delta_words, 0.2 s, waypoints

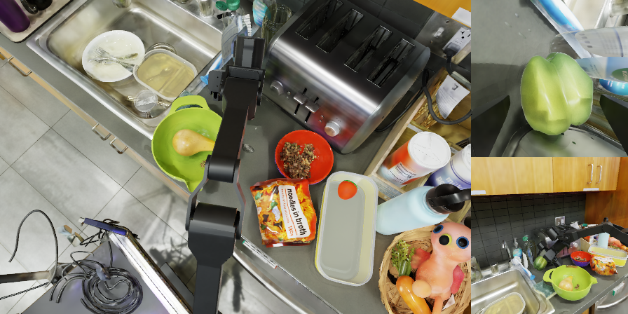R 10 671 473, 0 73 68, 7 -68 73, 86. Camera 742, -2 94 35, 100 2 0

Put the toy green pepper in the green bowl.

R right 0
